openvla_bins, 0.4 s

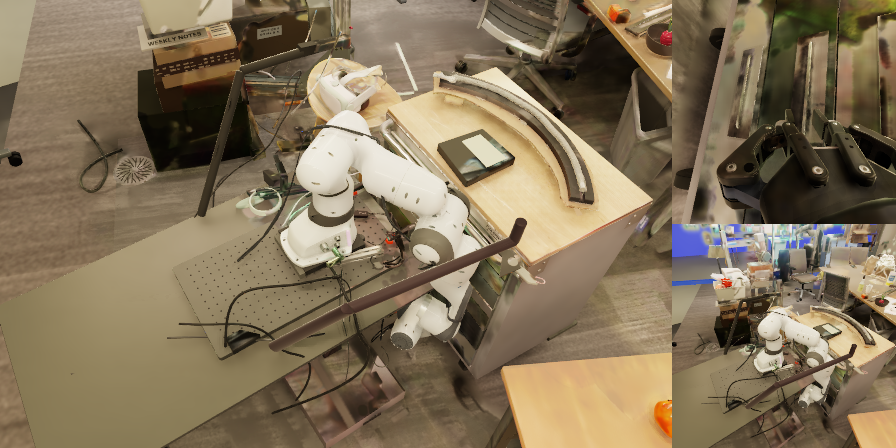R 314 221 2005, 34 -36 87, 34 -81 -47, 32. Camera 1239, 0 -62 -78

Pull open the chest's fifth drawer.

141 122 137 128 128 128 92
